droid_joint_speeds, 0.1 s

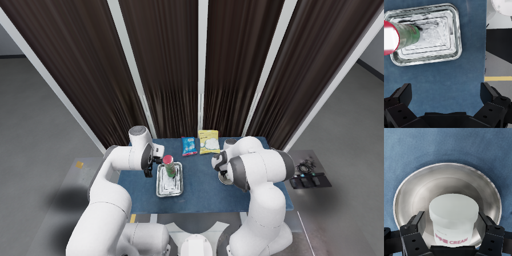R joints 17 18 -12 -141 2 149 -60, 433 -223 31, -16 -7 -98, 34 -94 1, 61. L joints 1 -40 -1 -153 1 113 45, 333 254 313, 0 3 -100, -100 1 0, 85. Camera -105 2 1150, 66 3 -75, 1 -100 -3

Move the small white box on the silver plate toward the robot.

[-0.03, 0.00, 0.02, 0.01, 0.00, -0.01, -0.01, 0.77, 0.00, 0.00, 0.00, 0.00, 0.00, 0.00, 0.00, 0.00]
